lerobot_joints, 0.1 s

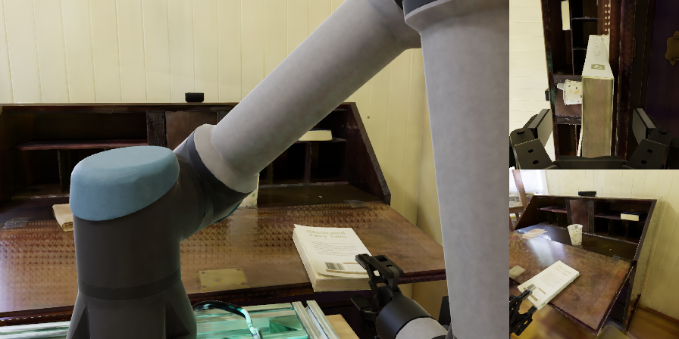R joints -304 -41 121 -70 -40 -99, 145 -358 -34, 99 9 12, 12 1 -99, 70. Camera -480 -62 280, 97 -17 -18, -18 -98 0
{"j1.pos": -304.5, "j2.pos": -40.7, "j3.pos": 121.0, "j4.pos": -69.6, "j5.pos": -40.2, "j6.pos": -98.6, "grip.pos": 82}

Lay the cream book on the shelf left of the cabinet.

{"j1.pos": -304.5, "j2.pos": -40.7, "j3.pos": 121.2, "j4.pos": -69.7, "j5.pos": -40.2, "j6.pos": -98.6, "grip.pos": 33}
